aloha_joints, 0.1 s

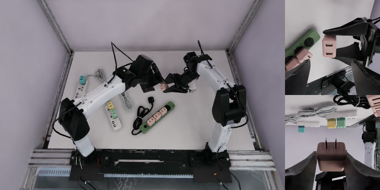R joints 13 109 92 -71 -39 95, 329 -88 174, -12 62 -77, -98 -17 1, 41. L joints -43 100 92 -38 4 -62, 318 -44 223, 47 -51 -72, 14 -76 63, 65. Camera -152 10 945, 49 3 -87, 1 -100 -3
[-0.747, 1.748, 1.598, -0.666, 0.061, -1.089, 0.78, 0.234, 1.903, 1.604, -1.242, -0.689, 1.653, 0.49]

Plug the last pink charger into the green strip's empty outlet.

[-0.747, 1.760, 1.603, -0.669, 0.060, -1.092, 0.78, 0.234, 1.903, 1.604, -1.242, -0.689, 1.653, 0.00]
